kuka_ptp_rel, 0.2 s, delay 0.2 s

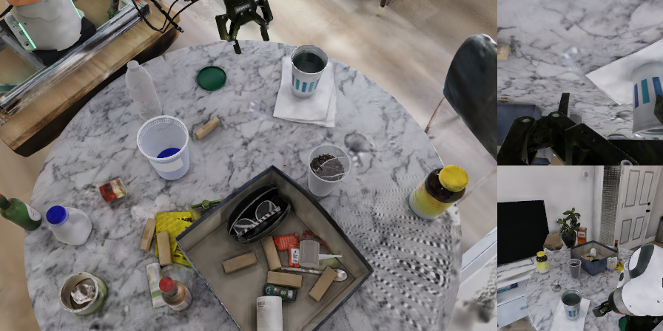R joints 71 24 -31 -135 -76 158 128, 443 295 132, 56 -20 -81, 25 96 -7, 85. Camera 914 -271 897, -29 34 -89, 76 65 0

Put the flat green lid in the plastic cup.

PTP_REL {A1 -5.02, A2 -2.29, A3 1.94, A4 -3.77, A5 7.65, A6 3.68, A7 -12.61}
GRIP(30.2)
